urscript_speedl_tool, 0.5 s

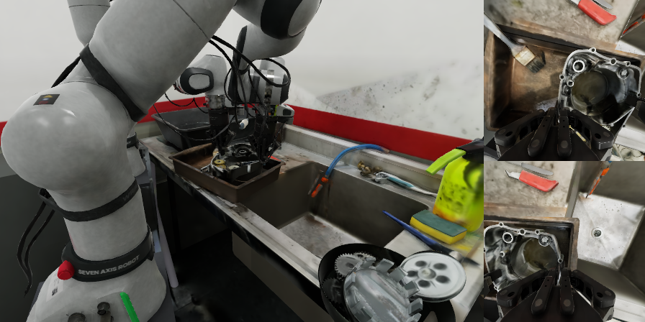R 74 393 903, -6 100 4, 79 7 -61, 7. L -78 393 982, 5 100 -5, 86 -7 -51, 6. Camera 503, 0 40 92, 100 0 0

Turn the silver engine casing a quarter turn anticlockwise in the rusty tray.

speedl(in_tool([0.000, 0.001, 0.022, 0.01, 0.00, 0.01]), a=5) # right
rq_move(255) # right
speedl(in_tool([0.000, -0.002, 0.022, 0.00, 0.00, 0.00]), a=5) # left
rq_move(255) # left
